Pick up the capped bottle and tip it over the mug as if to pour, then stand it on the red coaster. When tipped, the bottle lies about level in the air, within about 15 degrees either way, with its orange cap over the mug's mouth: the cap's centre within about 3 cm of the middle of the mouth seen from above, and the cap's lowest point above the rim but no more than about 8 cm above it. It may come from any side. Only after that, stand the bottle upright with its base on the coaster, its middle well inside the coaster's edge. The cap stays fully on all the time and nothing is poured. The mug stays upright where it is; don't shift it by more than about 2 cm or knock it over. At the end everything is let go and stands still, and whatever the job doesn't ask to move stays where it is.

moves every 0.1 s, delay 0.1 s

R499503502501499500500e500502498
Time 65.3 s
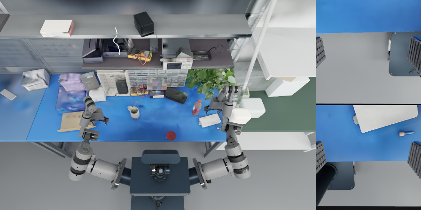C560 R608805409501600501600499498083e620781367 L392807386497600496600503497082e373785359

R495510506503496503500e499508494
R492520510505491505500e499516486
R489528514508488506500e499523479
R485534516511487507500e499528472
R483536516512486508500e499531466
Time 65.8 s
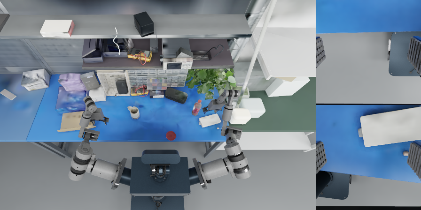C560 R605817417493599515598504517082e621790358 L392807386497600496600503497082e373785359

R482535514514485509500e499531461
R483532513516487509500e499531456
R485527510517490508500e499529453
R488520509517492507500e498526452
R494514506517494506500e497521454
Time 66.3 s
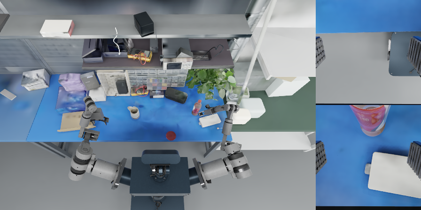C560 R597831424475589539590507543082e621804338 L392807386497600496600503497082e373785359

R499508505516497505500e497518455
R503505502514499504500e497513460
R505501502512500503500e496510467
R506500501508501502500e496506476
R504500500504501502500e497504486
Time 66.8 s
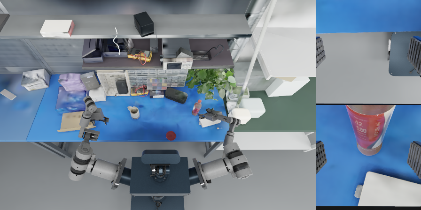C560 R598833427467572561587499549082e621812317 L392807386497600496600503497082e373785359

Re497502495
hold
hold
hold
hold
hold
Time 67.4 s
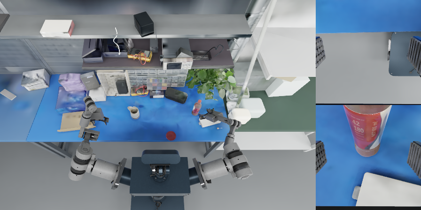C560 R598833427466571562587499549082e619813313 L392807386497600496600503497082e373785359

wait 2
R497502505505500502500
R493503510509499505500
R492507508508499506500
R496505505505500504500
R495505506506500504500
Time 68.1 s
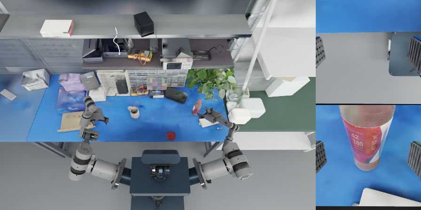C560 R596835431461561569587499549082e616814309 L392807386497600496600503497082e373785359

R494504510509499505500
R493507509508499507500e497501488
R495504506505500505500e503500491
R496505505505500504500
R493504510509499505500
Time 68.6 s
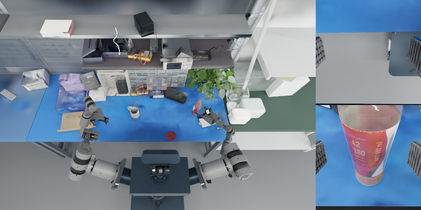C560 R593835436455547576586500551082e613815304 L392807386497600496600503497082e373785359

R493506510509499506500
R495505506505500504500e502500497
R496504507504500503500e504499499
R493504509507499504500
R493504511507500505500
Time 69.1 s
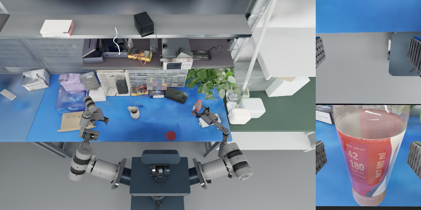C560 R590838441451530582586499552082e612815303 L392807386497600496600503497082e373785359

R494503507504499503500
R495502507e506499505
R494503511e508498506
R493504511
R495501507
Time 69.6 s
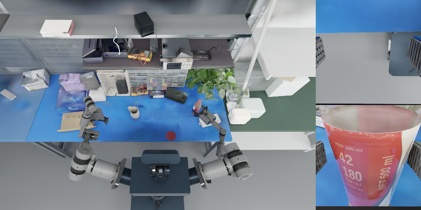C560 R586840446450526582585500552082e611815306 L392807386497600496600503497082e373785359

R498500503500500500460
R499500500500500500460
R500500500500500500460
R500500500500500500460
R500500500500500500460
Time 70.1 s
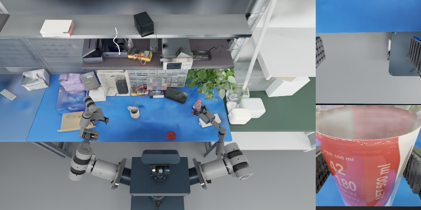C560 R586840447450525583585500552060e611815308 L392807386497600496600503497082e373785359

R500500500500500500460
R500492500
R500485500
R500468500
R500454500e522497498
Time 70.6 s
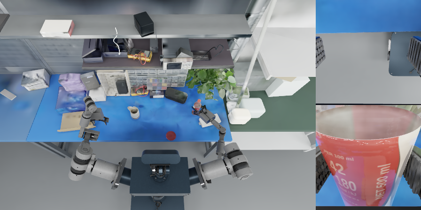C560 R585833446450526582585500552059e612815307 L392807386497600496600503497082e373785359

R501470500e517497499
R501493500
hold
hold
hold
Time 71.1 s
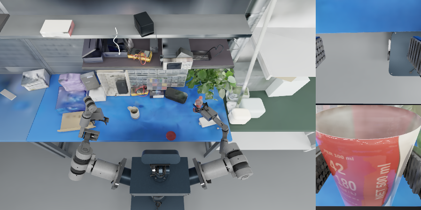C560 R586826446450526582585499552059e616814308 L392807386497600496600503497082e373785359

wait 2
R493500501499500503490e497500502
R474499506497498510490e492500508
R448498511494496518490e485500518
R422496514490494524490e478498526
R400494512486491529490e472496532
